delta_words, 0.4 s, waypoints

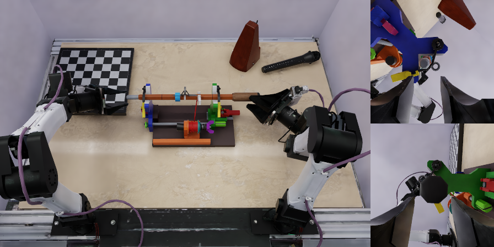R 212 816 520, -70 -3 71, 0 100 4, 50. L -210 801 525, 71 50 49, 1 -71 71, 35. Camera 957, -1 88 48, 100 1 0

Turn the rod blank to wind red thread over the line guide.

R left 21 away 22 tipaway 0 close 1 L right 21 down 18 away 16 tipnear 1 open 1
